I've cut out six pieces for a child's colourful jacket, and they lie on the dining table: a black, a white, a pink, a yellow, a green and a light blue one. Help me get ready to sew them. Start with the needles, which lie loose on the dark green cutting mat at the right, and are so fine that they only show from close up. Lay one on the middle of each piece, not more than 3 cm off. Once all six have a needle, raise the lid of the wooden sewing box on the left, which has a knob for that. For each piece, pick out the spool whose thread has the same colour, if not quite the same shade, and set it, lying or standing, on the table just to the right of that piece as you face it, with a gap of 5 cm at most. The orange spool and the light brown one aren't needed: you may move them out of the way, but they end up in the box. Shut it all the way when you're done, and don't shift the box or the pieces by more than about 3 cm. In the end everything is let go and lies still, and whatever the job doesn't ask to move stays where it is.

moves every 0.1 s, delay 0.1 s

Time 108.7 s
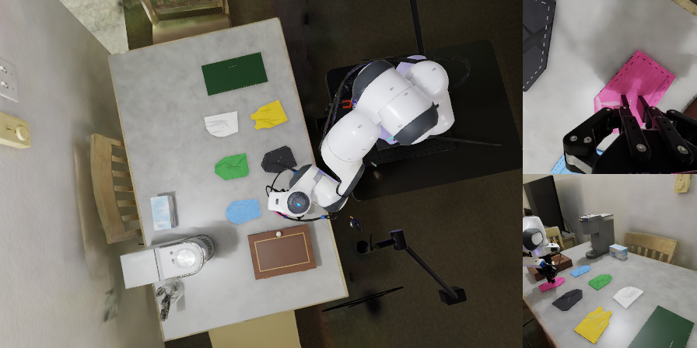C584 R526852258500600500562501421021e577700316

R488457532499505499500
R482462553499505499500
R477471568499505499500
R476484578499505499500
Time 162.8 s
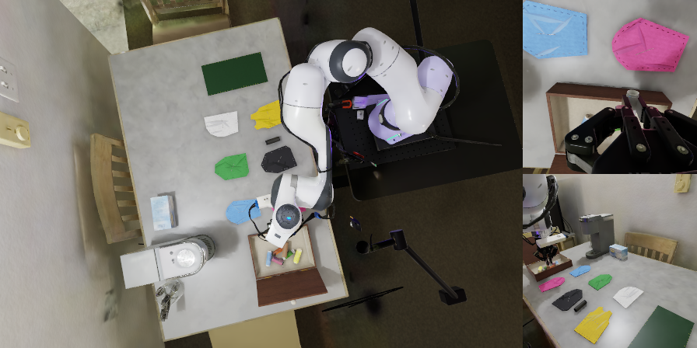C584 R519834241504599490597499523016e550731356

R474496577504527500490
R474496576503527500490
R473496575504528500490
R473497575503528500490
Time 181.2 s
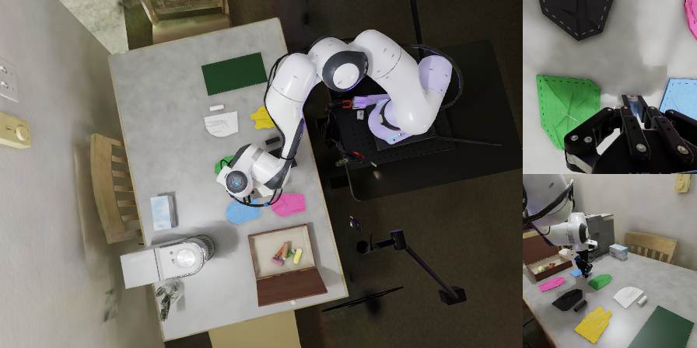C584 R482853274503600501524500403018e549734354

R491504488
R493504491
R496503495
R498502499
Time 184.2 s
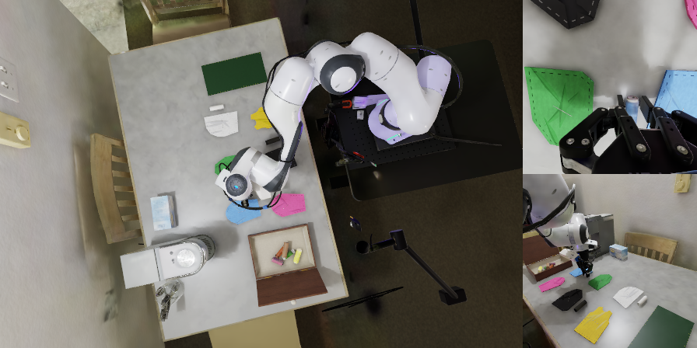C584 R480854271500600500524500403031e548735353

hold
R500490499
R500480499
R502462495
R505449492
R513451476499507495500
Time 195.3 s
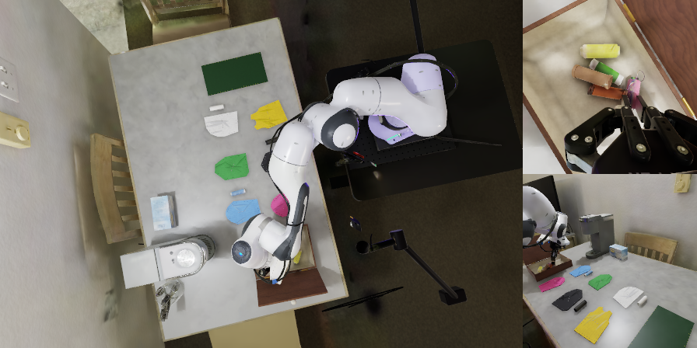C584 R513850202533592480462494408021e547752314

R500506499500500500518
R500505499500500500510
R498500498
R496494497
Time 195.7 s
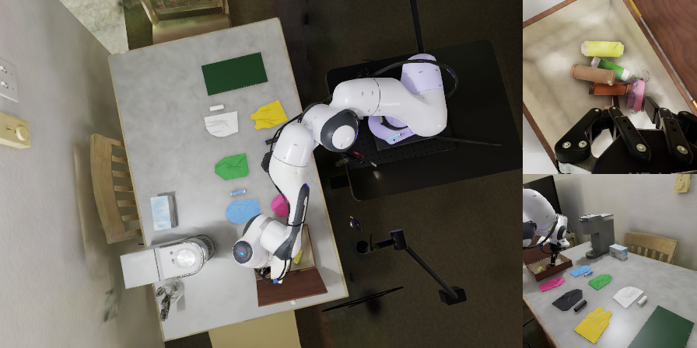C584 R514853203533593481462495408044e547753314

R495492498
R497493498
R499494498
R501495499
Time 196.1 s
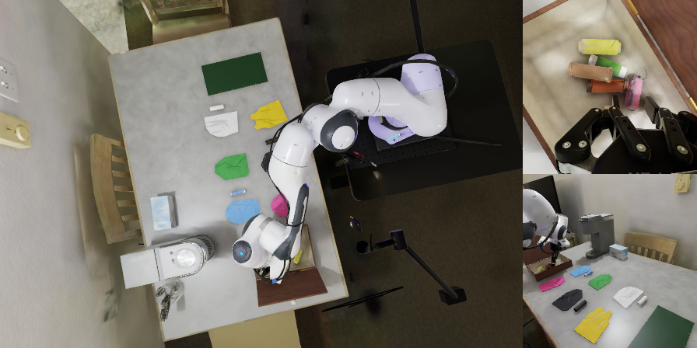C584 R512853202532593480462494408044e547753314

R501496500
R497491504
R492485507
R485474512
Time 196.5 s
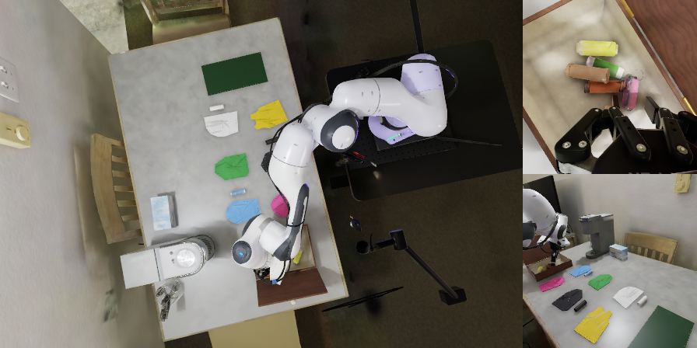C584 R511851201532593479461493408044e548753314

R480465516
R479461519
R479460520
R485467518501498497500
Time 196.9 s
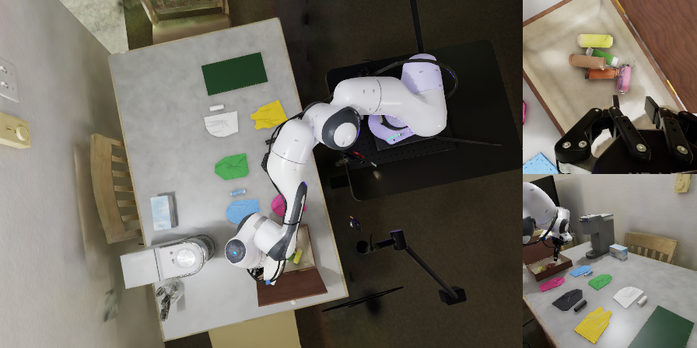C584 R505843203530593480460493409044e548750315

R490475515500498497500
R497485511500498497500
R501493509500497497500
R504497508500497497500
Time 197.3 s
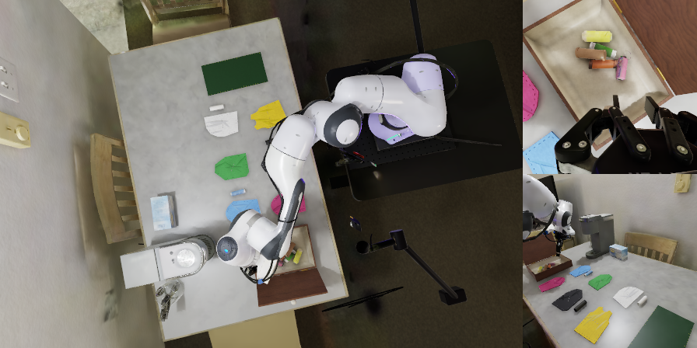C584 R500836206530593480460493409044e548748315

R505498507500497497500
R504498506500498497500
R504498506500498497500
R503498506
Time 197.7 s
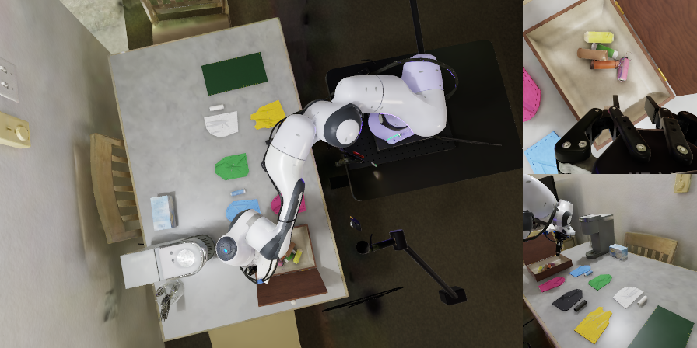C584 R501835206531593480460494408044e548747315

R501499505
R500499503
R500499502
hold
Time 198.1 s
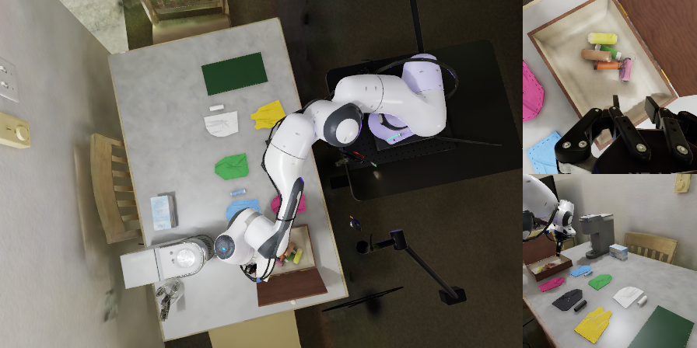C584 R501835207533592480461494408044e548747316

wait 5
R507508495501503495500
R513516491502506490500
R515521487502509487500
R514526483502511486500
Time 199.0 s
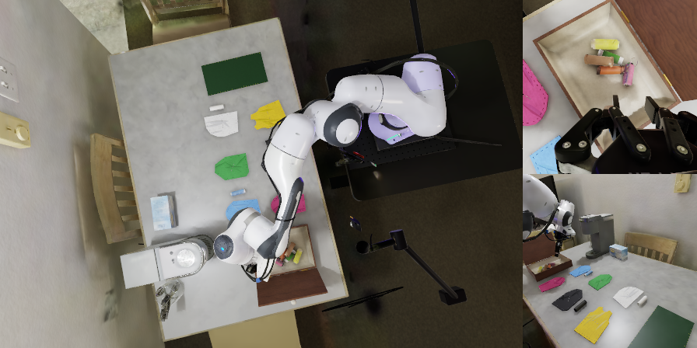C584 R504835208538591481460497408044e548748315

R507524485502509490500
R502519488501507493500
R497513491501505496500
R496509494501504498500
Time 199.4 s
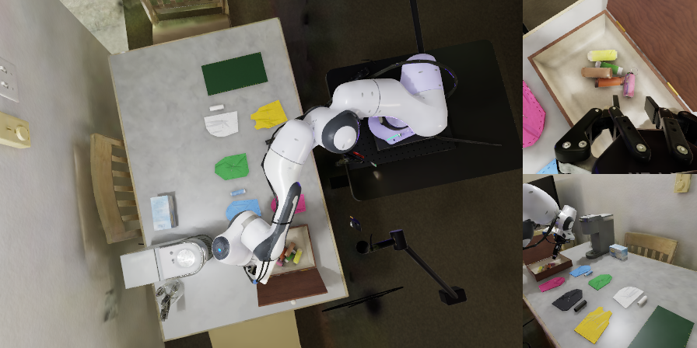C584 R508840205545587480456502410044e548753312

R496507495501504499500
R497507495501503499500
R498508495501503499500
R498507496
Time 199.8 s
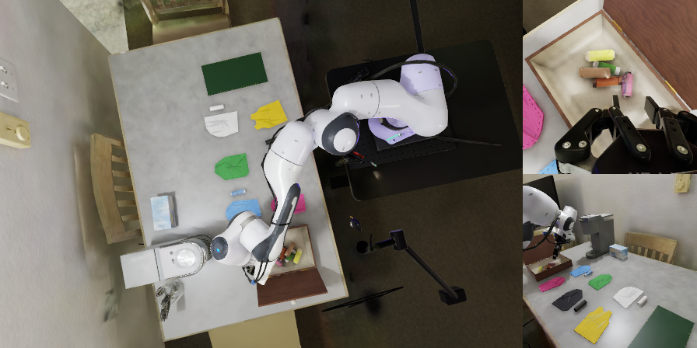C584 R507840204545587479454503411044e549755311

R499505498
R499502500
R499500502
R499498502
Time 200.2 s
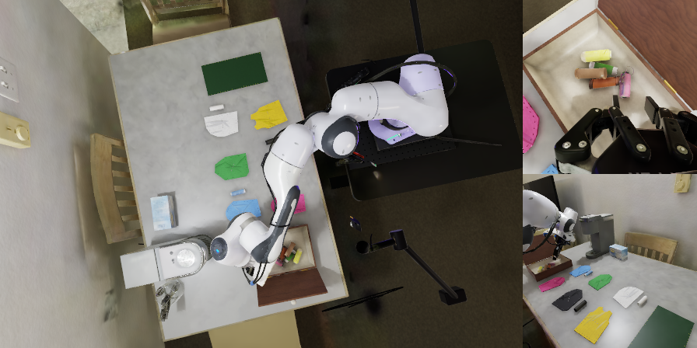C584 R507842203546586479452504412044e549757309

R499498502
R500499502
R500499502
R500499502
R500499502
R500499502
R500499502
R500499502
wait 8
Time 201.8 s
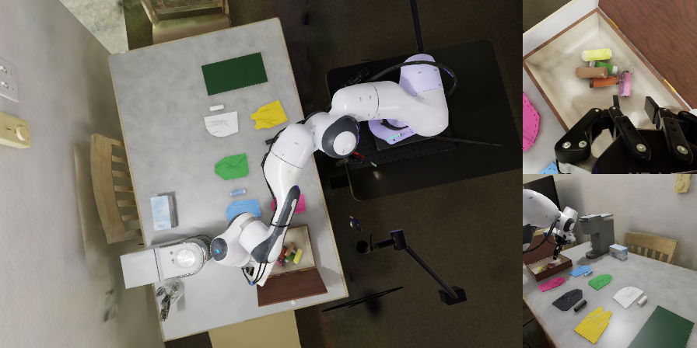C584 R507841204545587479453504412044e549756309

hold
hold
hold
hold
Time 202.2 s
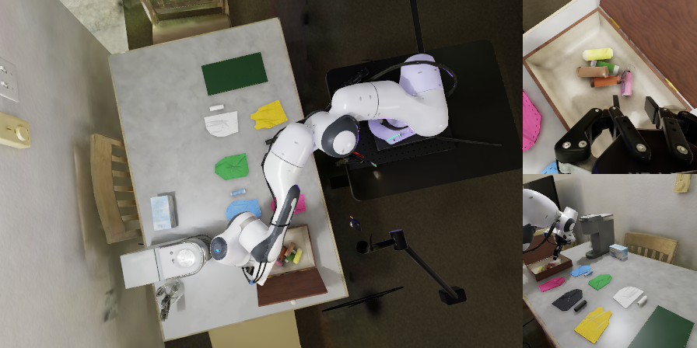C584 R507842204546587480453504412044e549756310

hold
R503506497501502500500
R506512496502504499500
R508518495501504499500
R509522493500503500500
R509522491
R508522490
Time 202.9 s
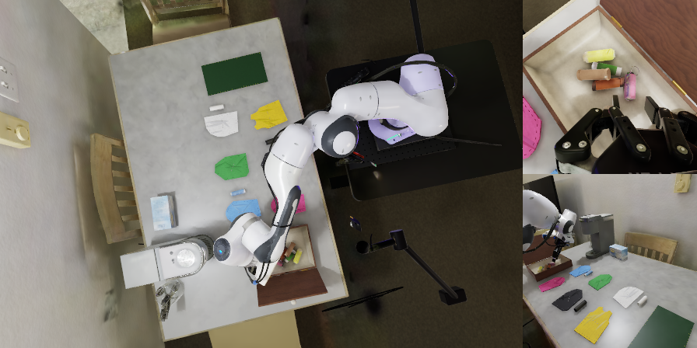C584 R510845204546587481451506413044e549756310

R506519490
R505517490
R503514491
R502512491
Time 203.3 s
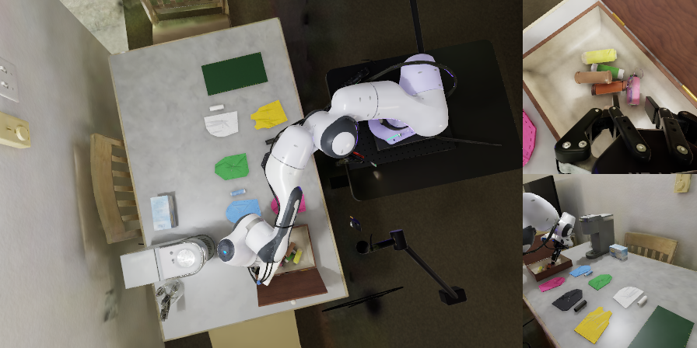C584 R512849204546587481452507413044e549757310

R500509491
R499508491
R499507492498502500491
R499506492498502500491
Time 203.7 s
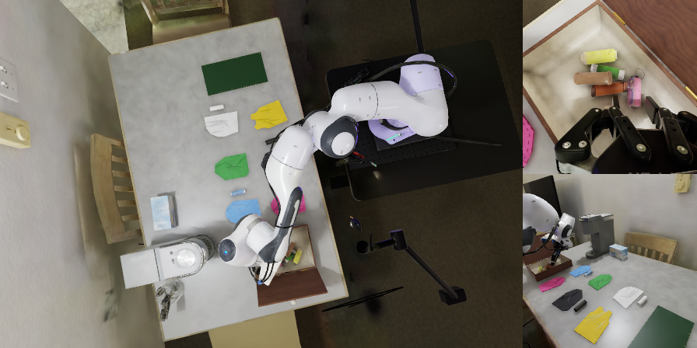C584 R512850204546587481452507413041e549758310

R499507492498502500484
R499507492498502500492
R499506493499502500468e502504494
R500504494499502499475e502502494
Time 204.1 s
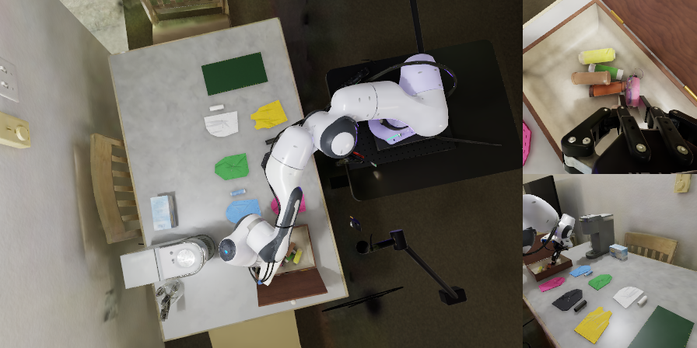C584 R512851203545587480451506413024e549758310

R500502495500501499478
R500501496500501500481
R500501497500500500481
R500501498500500500481
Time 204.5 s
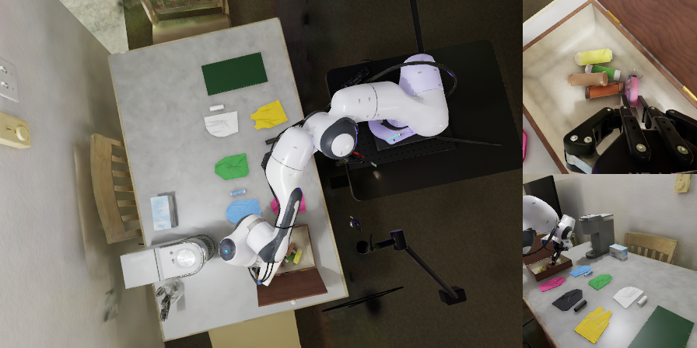C584 R512852202545587479450506414019e549759309

hold
hold
hold
hold
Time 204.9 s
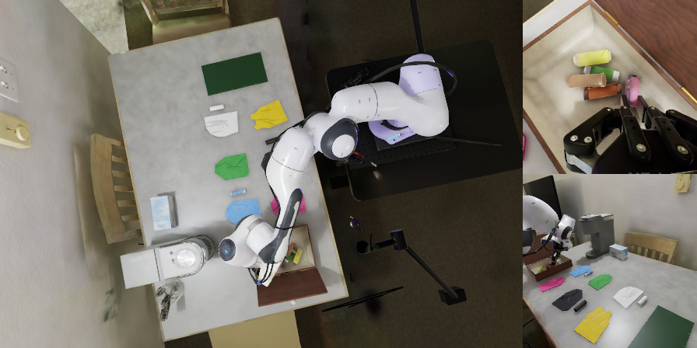C584 R512852201546586479449506414019e549759309

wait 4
R495492502
R491484505
R483469509
R479456514
R484451534501493500490
R491452552500487501490
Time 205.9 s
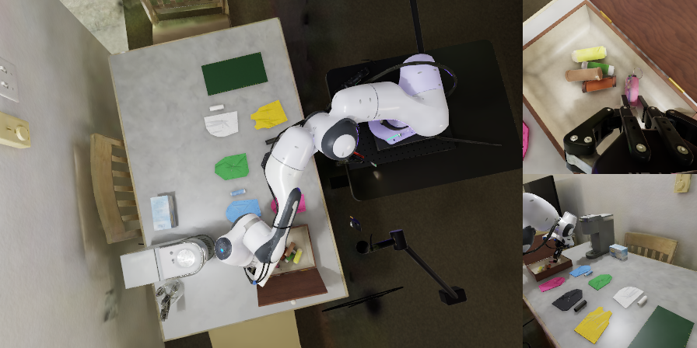C584 R507847202544587478447505415019e549757310

R503464569500482500490
R514476582499479500490
R522486589500477500490
R527491591500476500490
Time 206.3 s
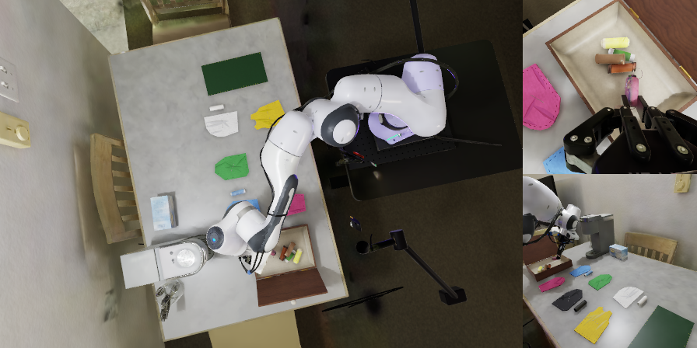C584 R504838220546587483460503408019e546748321

R529491591500475501490
R530490590500474501490
R530488589500474501490
R529488588500474501490
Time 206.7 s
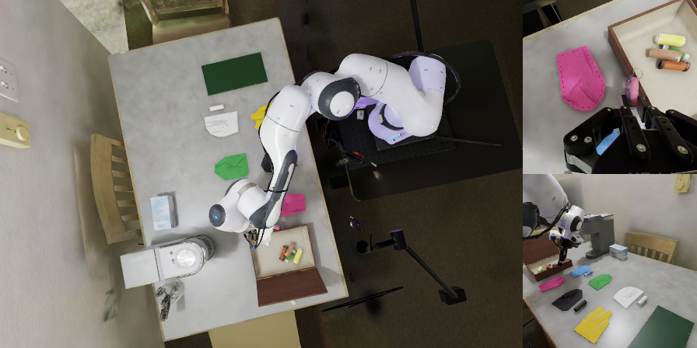C584 R509839243549587491480501402019e546741338

R528489588500474501490
R527491588500473501490
R524504578500477500490
R522516568500480500490
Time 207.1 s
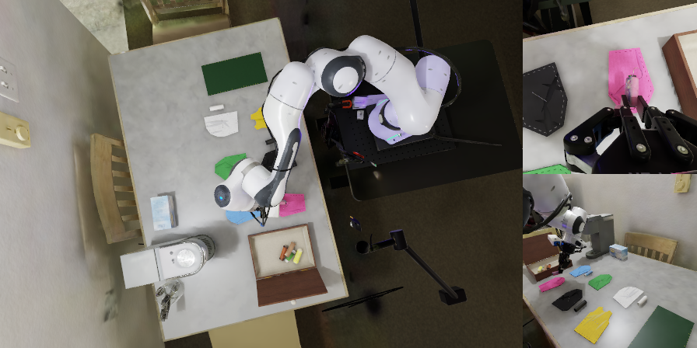C584 R514840263550587499498500400019e547736350

R517525546500486501490
R512531529500490501490
R507526514499493502490
R505520505499494501490
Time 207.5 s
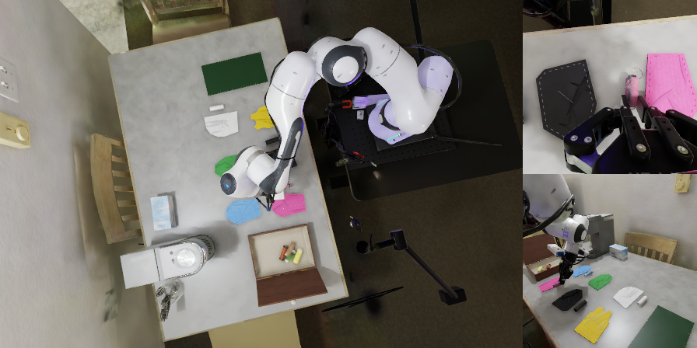C584 R517848276551586505508501400019e549735357

R502511502499495501490
R500503501499495502490
R498499501498495502490
R498499501498495502490
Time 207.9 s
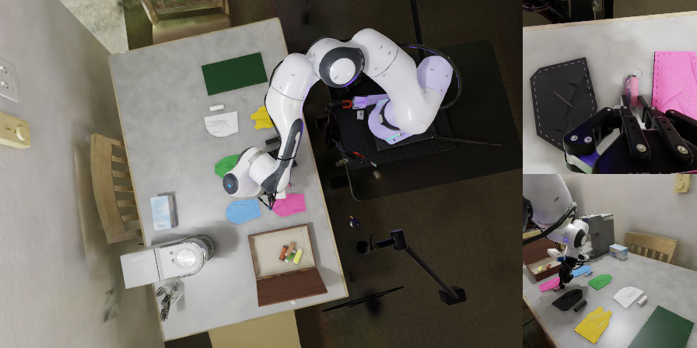C584 R519853277551586505509501400019e548737357

R498499501499495502490
R498499501499496502490
R498499501499496502490
R498499501499497502490
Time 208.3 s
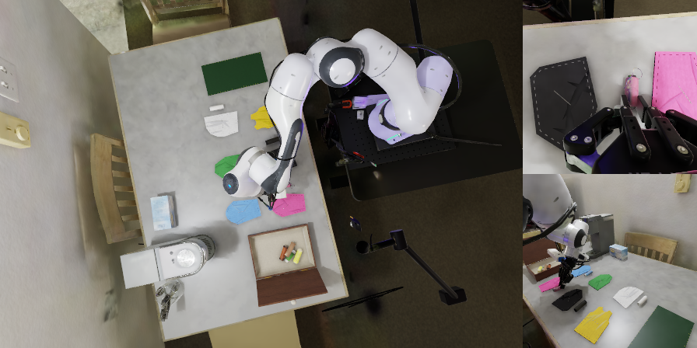C584 R519853277551586505510501400019e548737357

R498499501499497502514
R498499501499497502514
R499499501499497502514
R501498501499498501507
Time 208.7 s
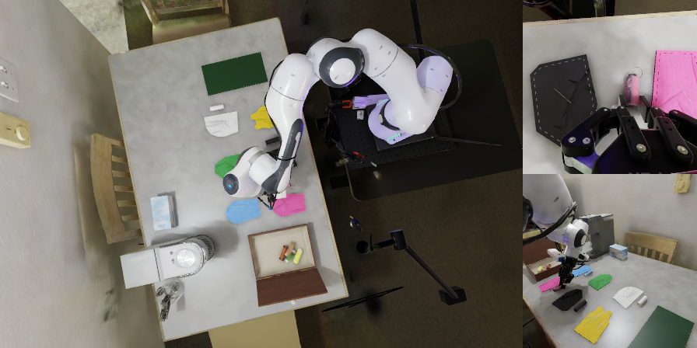C584 R518853277550587506511500401029e548737357

R502497501
R502497501
R501496501
R501496501
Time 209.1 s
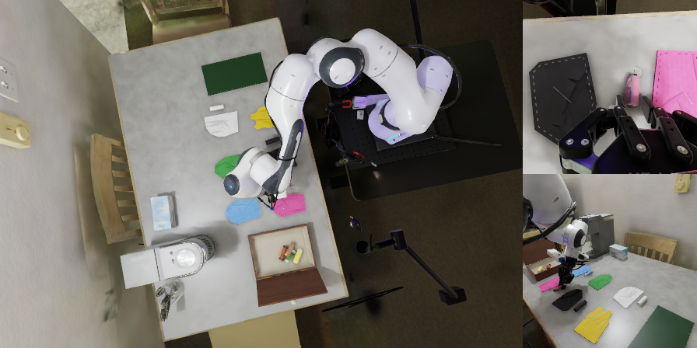C584 R518853277549587506513500401033e548737357

R500496502
R500497502
R500498503
R501487503
R501477502
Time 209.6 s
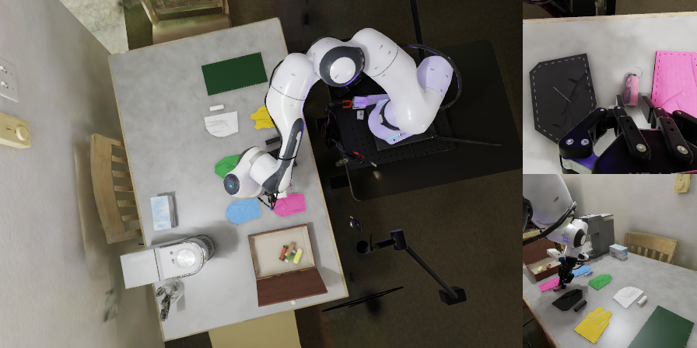C584 R518853277549587505512499401033e548737358

R502460494
R505447487
R510453466502509507512
R514465449502518515512
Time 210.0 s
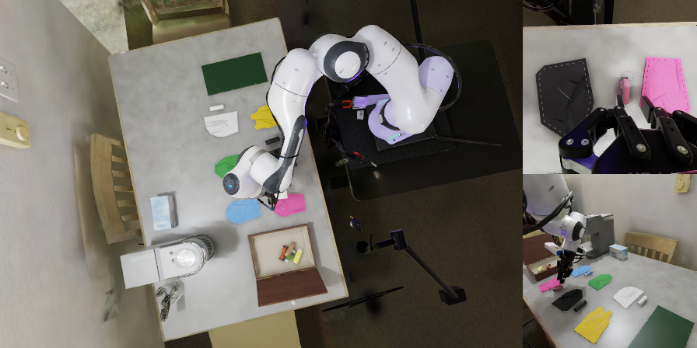C584 R518843273548588504512497401034e550733358

R519482436501524519520
R522495432500525520511
R519502432499525520520
R516504430498526520512
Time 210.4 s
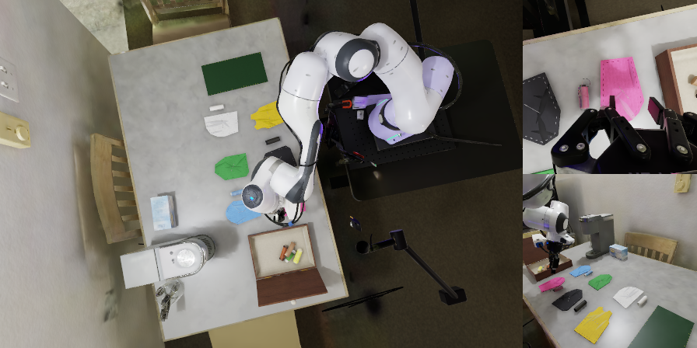C584 R524836251529595491490494401055e553724353

R513505429497527519520
R510505429496527519513
R507505434494527518519
R504503438493527518513
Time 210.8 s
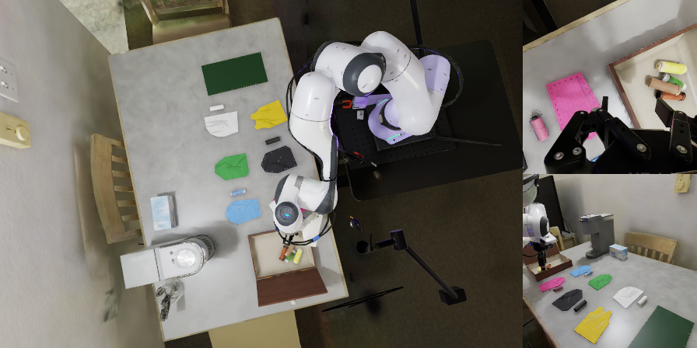C584 R530838231511598481471485406073e554720343

R500504453495521513509
R496504465497514509500
R492501480499509505500
R487500488500506503500
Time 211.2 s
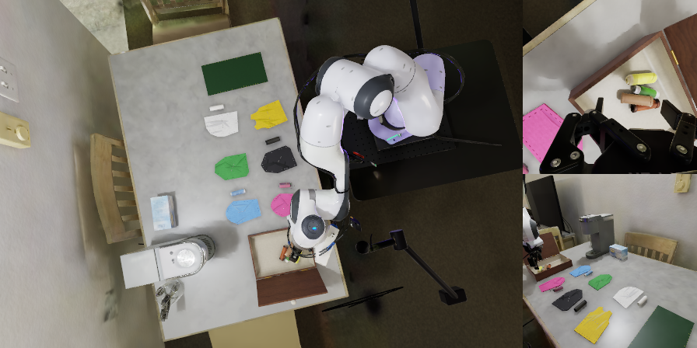C584 R534840217497597475458476412084e557717330

R487500493500505502500
R489500494500504502500
R492501494500504502500
R493500494500504502500
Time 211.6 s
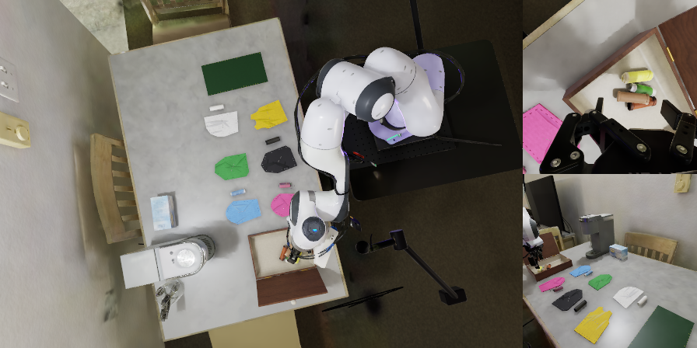C584 R532840216495597475456475413084e557716328

R494500494500503501500
R496500495
R498500497
hold
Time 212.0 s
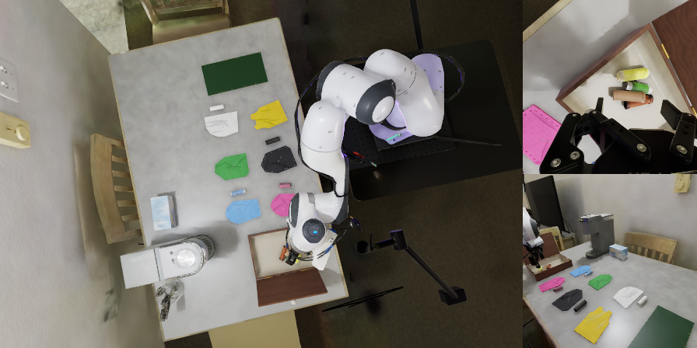C584 R531840215493597475455475415084e558717327

hold
R501500502
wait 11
R499505498502500503500
R496509495504501506500
R494516493504501507500
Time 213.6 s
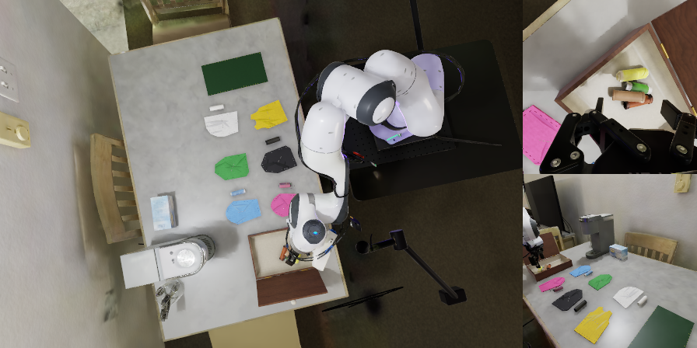C584 R531840215492597476455475415084e558717326

R493520490504501507500
R491521488503501506500
R490522488502501504500
R491521489
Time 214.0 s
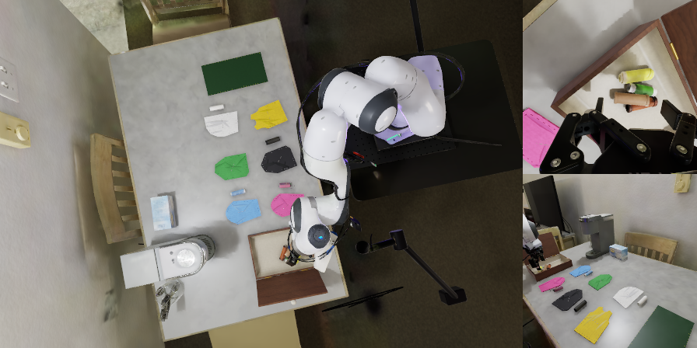C584 R530845214487597479455476414084e559717322

R492522489
R494522489
R495522488
R497520488
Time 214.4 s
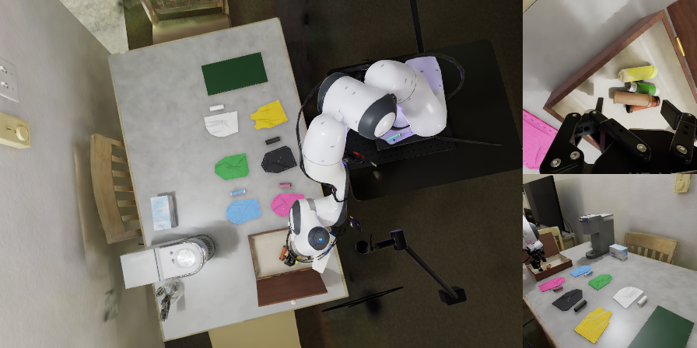C584 R529848214486597481455476414084e558718319

R497517488
R498515489
R498513489
R498512490499500500489
